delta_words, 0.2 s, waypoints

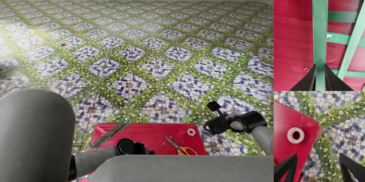R 381 630 359, -17 90 40, 91 -1 41, 66. L 29 689 179, -1 100 -1, -99 -1 -17, 12. Base. Camera 733, 0 72 69, 100 0 0

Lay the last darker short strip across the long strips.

R right 0 tipaway 0 open 1 L left 28 up 1 away 2 cw 1 close 5 B500500500
